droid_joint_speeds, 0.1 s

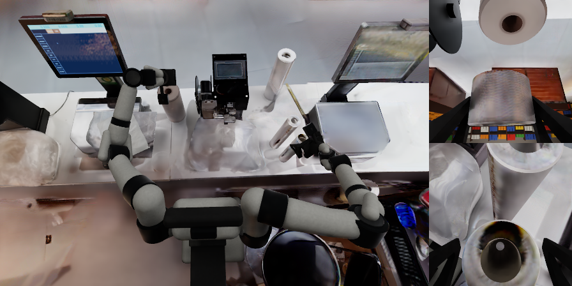R joints -65 101 -88 -101 62 -1 -32, 339 -425 261, 57 34 -75, 51 -86 0, 89. L joints -48 32 -14 -93 -71 -69 -66, 607 182 396, 60 0 -80, 0 100 1, 60. Camera -15 -30 1208, 35 0 -94, -2 -100 -1

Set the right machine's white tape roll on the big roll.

[0.00, 0.00, 0.00, 0.00, 0.00, 0.00, 0.00, 0.00, 0.30, -0.16, 0.09, 0.09, -1.01, 0.01, 0.74, 0.45]
